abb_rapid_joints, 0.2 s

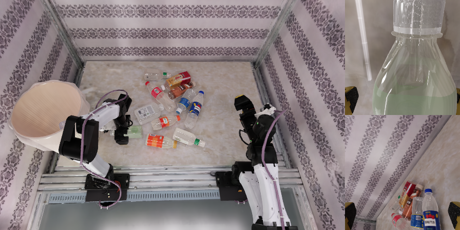R joints -1 25 29 -14 -5 60, 258 -297 263, 98 6 -18, -12 -50 -85, 92. L joints -15 91 52 -54 1 -107, 233 243 31, -6 2 -100, 100 4 -5, 89. Camera -181 25 950, 49 -3 -87, -3 -100 2
T_ROB_R: MoveAbsJ [-1.5,24.7,29.2,-14.3,-5.5,59.5], vmax, fine, tool0;
T_ROB_R: g_MoveTo 92.4;
T_ROB_L: MoveAbsJ [-15.4,91.4,52.2,-53.8,0.8,-106.6], vmax, fine, tool0;
T_ROB_L: g_MoveTo 88.6;

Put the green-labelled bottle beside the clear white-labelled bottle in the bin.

T_ROB_R: g_MoveTo 92.9;
T_ROB_L: MoveAbsJ [-15.0,92.1,50.7,-48.8,1.1,-105.8], vmax, fine, tool0;
T_ROB_L: g_MoveTo 84.2;
